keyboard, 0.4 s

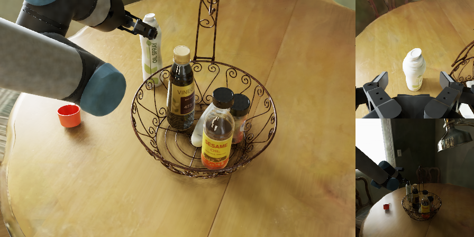R -90 478 670, 40 71 57, 82 0 -57, 85. Camera 675, 0 76 65, 100 0 0

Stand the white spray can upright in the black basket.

> d12 f22 w17
